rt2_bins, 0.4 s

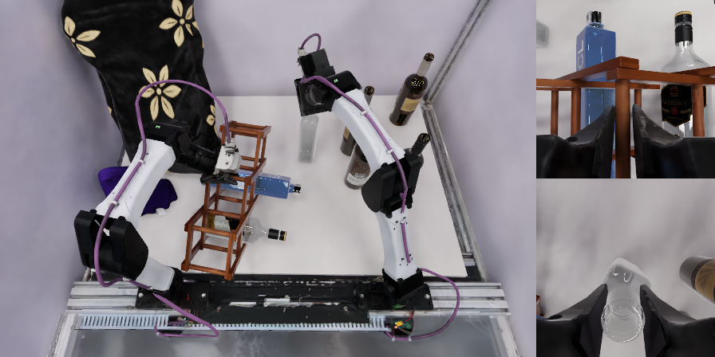R 498 -84 226, 64 12 -76, 22 -98 3, 31. L 262 123 224, -6 -80 -59, -97 20 -17, 12. Camera -160 12 968, 49 3 -87, 1 -100 -3

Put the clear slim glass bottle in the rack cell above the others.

0 128 127 135 130 125 126 255 128 128 128 128 128 128 255
